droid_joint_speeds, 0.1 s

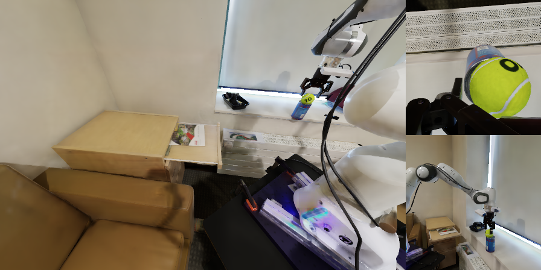R joints -60 34 2 -93 0 125 -16, 354 -581 206, -1 3 -100, 70 71 1, 90. Camera 69 407 499, 63 -45 -64, -54 -84 6

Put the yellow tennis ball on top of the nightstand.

[-0.01, 0.02, 0.01, -0.04, 0.02, 0.09, -0.02, 0.00]
